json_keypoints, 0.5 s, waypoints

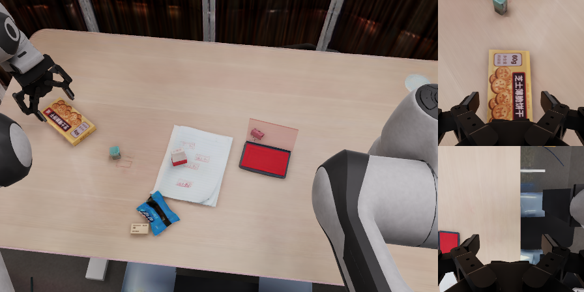R 320 -253 294, -5 1 -100, -100 3 5, 85. L 637 458 61, -24 -35 -91, -82 57 0, 85. Camera 51 -37 995, 48 5 -87, 10 -99 0
{"right": {"points": [325.9, -254.3, 413.8, 372.4, -254.5, 291.3, 267.6, -251.4, 296.6]}, "left": {"points": [666.1, 499.4, 170.3, 594.2, 487.9, 61.4, 680.4, 427.9, 61.5]}}

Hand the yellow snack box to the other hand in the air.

{"left": {"points": [667.8, 499.9, 132.5, 595.9, 488.1, 23.7, 682.0, 428.1, 23.8]}}
